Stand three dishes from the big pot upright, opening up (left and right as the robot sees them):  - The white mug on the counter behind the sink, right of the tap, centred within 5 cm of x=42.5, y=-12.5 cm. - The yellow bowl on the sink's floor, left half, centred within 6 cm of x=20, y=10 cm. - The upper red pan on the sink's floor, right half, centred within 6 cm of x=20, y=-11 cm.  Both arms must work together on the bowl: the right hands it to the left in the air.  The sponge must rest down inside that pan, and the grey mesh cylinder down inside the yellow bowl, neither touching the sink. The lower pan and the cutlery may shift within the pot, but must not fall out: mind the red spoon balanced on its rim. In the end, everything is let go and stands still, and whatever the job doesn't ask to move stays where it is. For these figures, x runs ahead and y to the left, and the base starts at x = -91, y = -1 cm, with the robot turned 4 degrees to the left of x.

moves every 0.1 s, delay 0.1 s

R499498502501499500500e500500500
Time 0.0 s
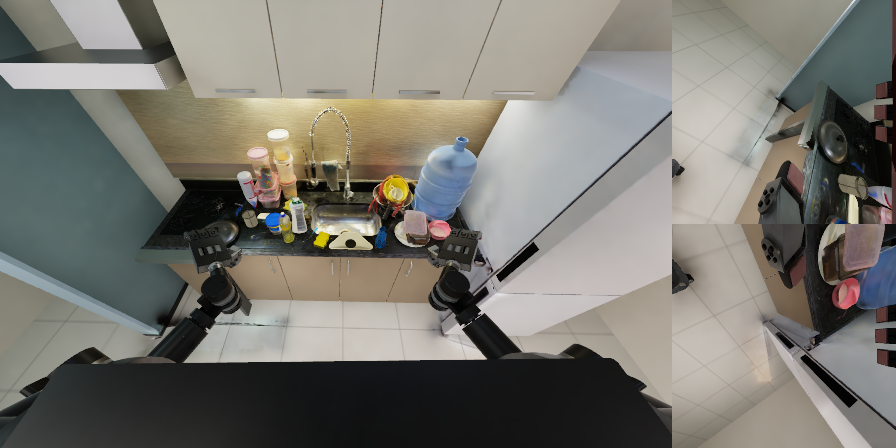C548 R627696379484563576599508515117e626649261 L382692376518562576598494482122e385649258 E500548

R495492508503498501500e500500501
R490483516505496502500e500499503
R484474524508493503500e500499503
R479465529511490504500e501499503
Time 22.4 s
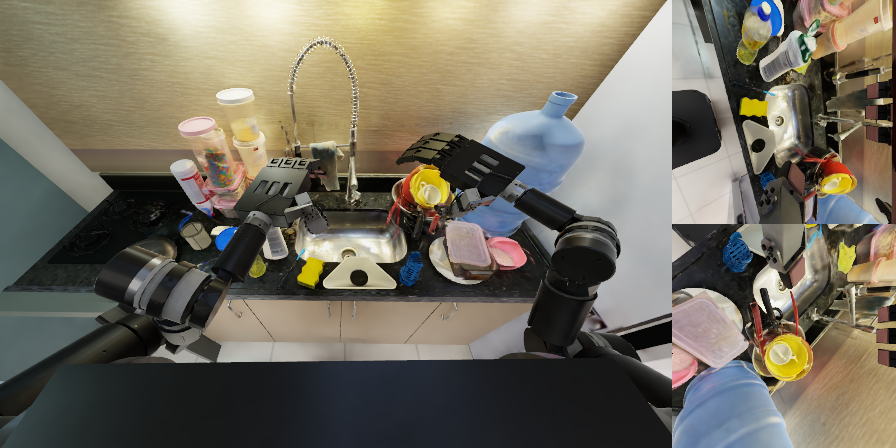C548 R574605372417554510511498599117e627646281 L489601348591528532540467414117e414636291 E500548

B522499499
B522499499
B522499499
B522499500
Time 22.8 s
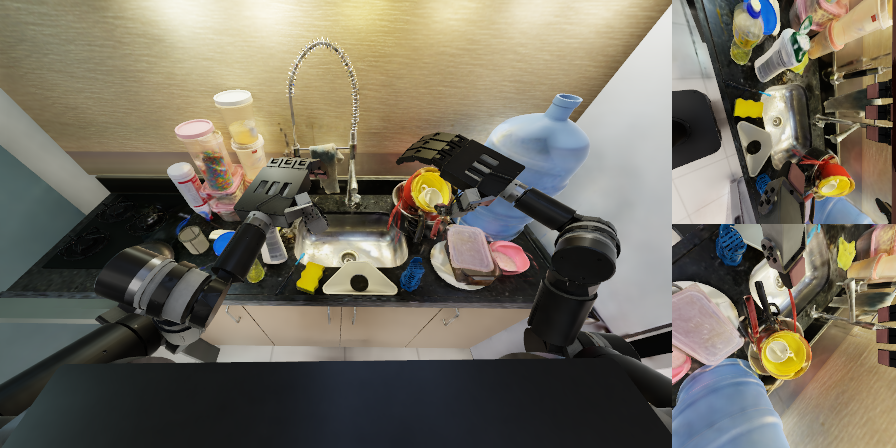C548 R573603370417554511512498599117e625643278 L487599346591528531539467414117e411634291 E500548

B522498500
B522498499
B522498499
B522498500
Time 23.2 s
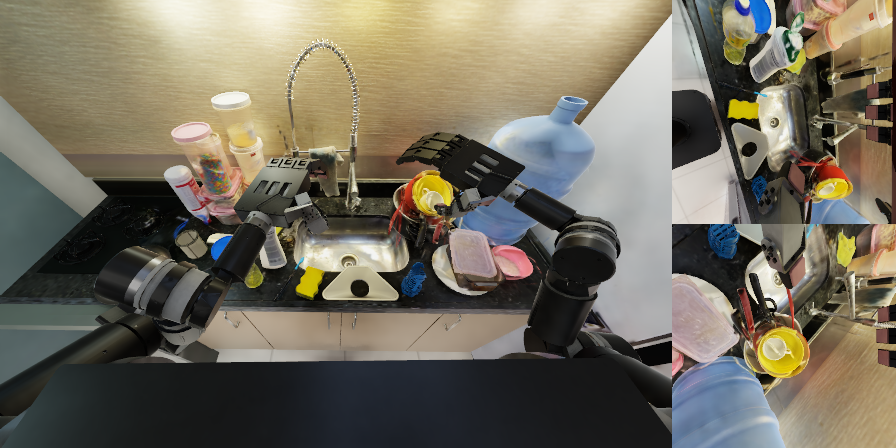C549 R574607371417554510511498599117e627647279 L489603347591528531539467414117e413638291 E500548

B522499499
B522499499
B522499499
B522499499
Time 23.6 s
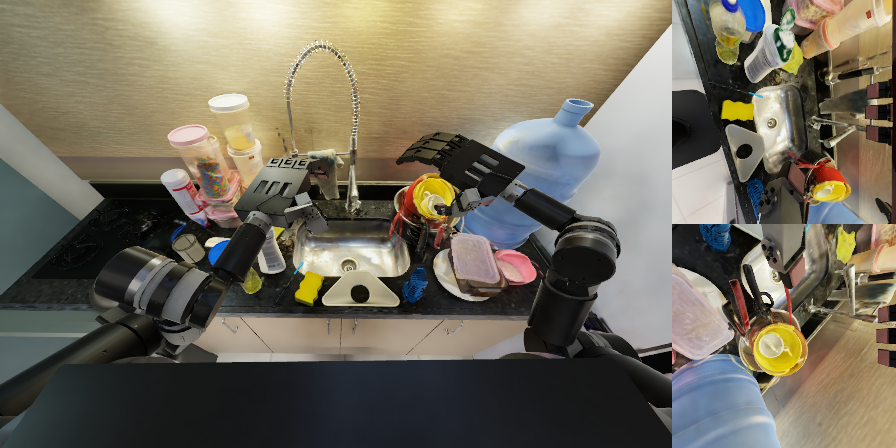C548 R572605376417554510511498599117e624645285 L486600352591528531539467414117e411635296 E500548

B522499499
B522498499
B522498500
B522498500
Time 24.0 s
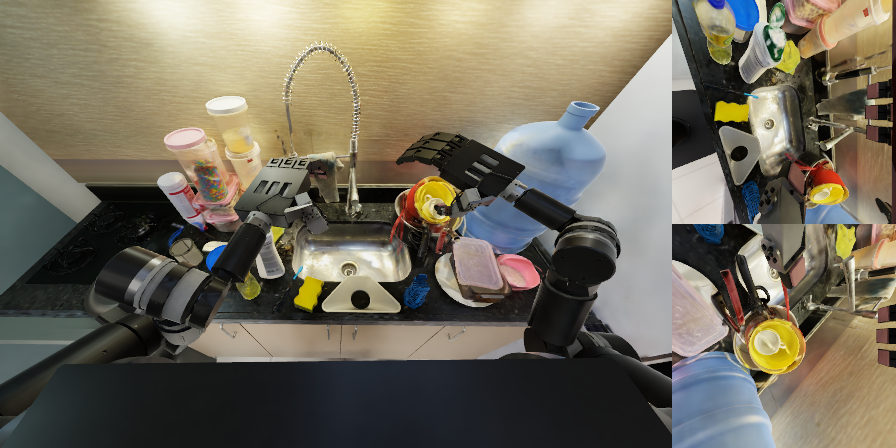C548 R571603370417554509510498599117e625643280 L486599346591528532540467414117e411634289 E500548

B522498499
B522499499
B522499499
B522499499
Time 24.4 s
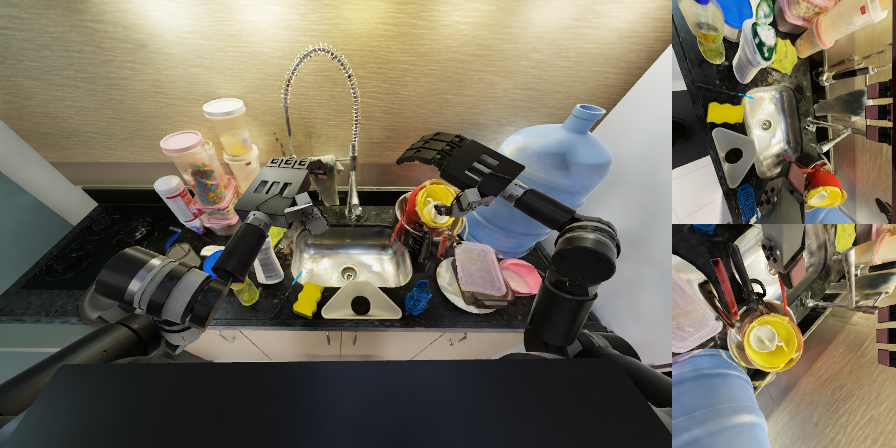C548 R576598369417554511512498599117e627639277 L490594346591528530538467414117e414629291 E500548

B522499499
B522499499
B517498500
B512498500
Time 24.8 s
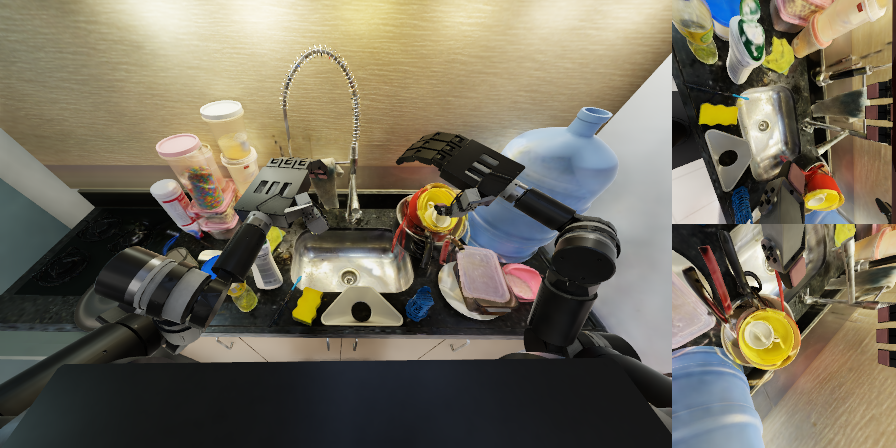C548 R573603371417554511512498599117e624643279 L487598348591528530539467414117e411633292 E500548

B507498500
hold
hold
hold
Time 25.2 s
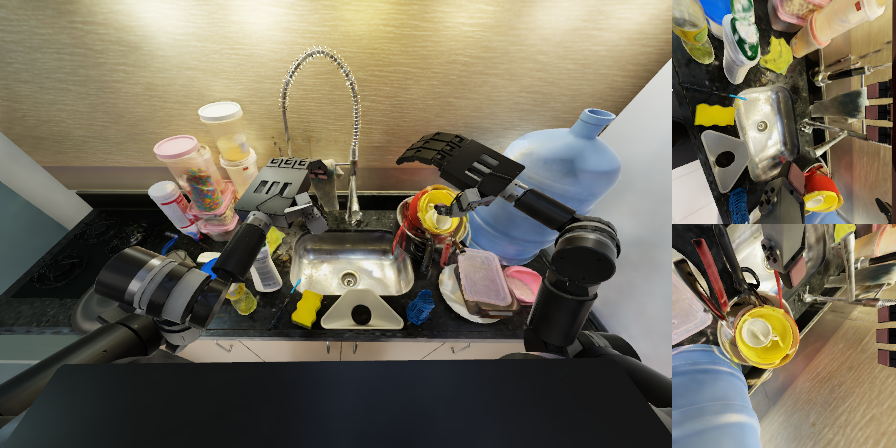C547 R572600371417554509510498599117e626640281 L487596346591528532540467414117e412631289 E500548

hold
R497509497499499493486
R493517494499497485486
R488521490499494480479
R485525486499492476478e493492517
R484526484500490476482e490492517
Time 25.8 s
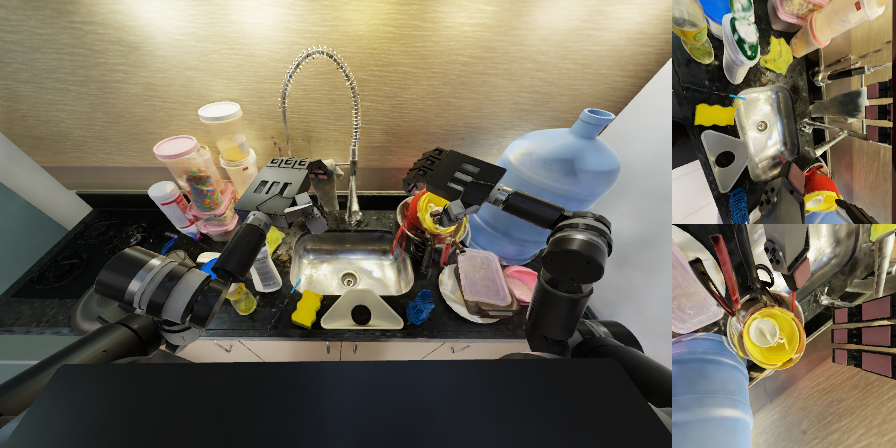C547 R569609367433574503503498600081e627638285 L487596346591528532540467414117e412631289 E500548

R480525482499489477479
R481525482499489476485
R481525483499488477482
R481525483499487477489
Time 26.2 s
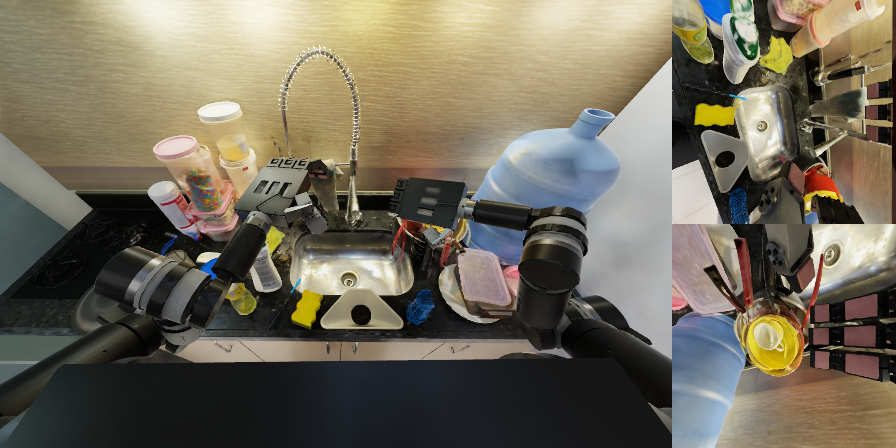C547 R561621359465593494486501599043e623634293 L487596346591528532540467414117e412631289 E500548

R481525483499486477486
R482526483498485477490e474494511
R483525484498486478487e469496508
R483526485497486479493
